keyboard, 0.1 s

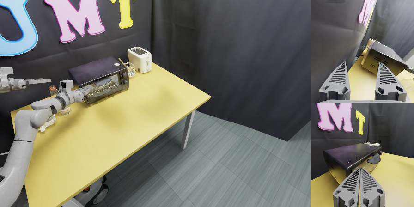R -425 588 768, 20 34 92, 98 0 -21, 0. L -730 571 837, 59 35 73, 81 -31 -50, 119. Camera 747, 0 68 73, 100 0 0

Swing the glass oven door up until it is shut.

R> d3 r2 s11
